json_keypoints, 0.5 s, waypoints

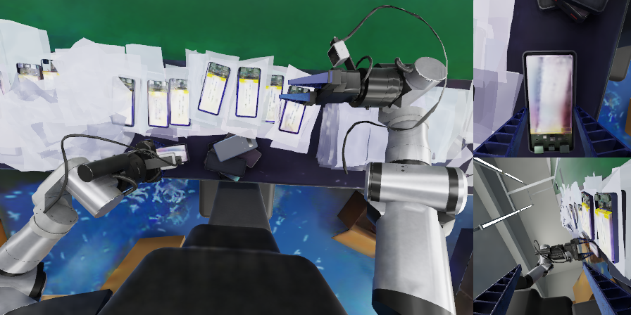R 360 -110 208, 1 100 0, -27 0 -96, 89. L 143 236 49, 2 -28 -96, -98 -20 4, 64. Camera 311 2 716, -23 -1 -97, 6 -100 -1
{"right": {"points": [358.7, -229.7, 208.2, 374.2, -109.9, 261.0, 345.1, -109.6, 155.5]}, "left": {"points": [140.3, 269.3, 163.9, 101.6, 227.9, 50.1, 183.8, 244.7, 47.0]}}

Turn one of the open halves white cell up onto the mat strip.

{"right": {"points": [358.9, -229.7, 208.2, 374.3, -109.8, 261.1, 345.1, -109.6, 155.4]}, "left": {"points": [124.9, 270.5, 137.0, 94.8, 233.4, 21.1, 166.0, 246.0, 21.2]}}
